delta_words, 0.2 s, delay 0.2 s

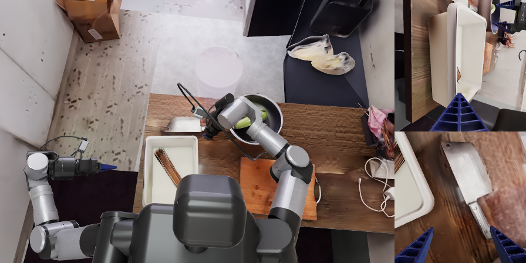R 48 1199 444, -39 91 15, 37 1 93, 79. L -334 1150 251, 85 50 18, 50 -86 6, 0. Camera 1335, 0 94 33, 100 0 0

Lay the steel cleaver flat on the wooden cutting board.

R right 5 down 2 away 10 tipaway 1 ccw 1 open 1 L right 0
